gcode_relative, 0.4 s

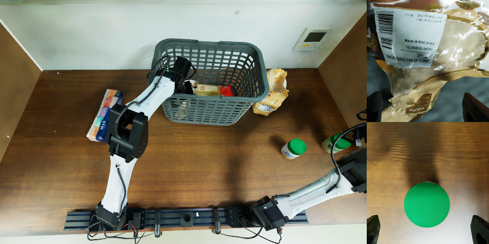R 268 -663 147, 40 3 -91, 3 -100 -2, 90. L 492 3 101, 35 -25 -90, 19 -93 33, 70. Camera -18 27 802, 48 -2 -88, -2 -100 2

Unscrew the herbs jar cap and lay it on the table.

T1 G91 G1 X2.4 Y-0.5 Z-11.8 A-0.2 B-0.1 C-3.6 S90.0
T2 G91 G1 X0.4 Y-2.1 Z27.6 A-0.2 B-1.1 C-1.4 S70.6
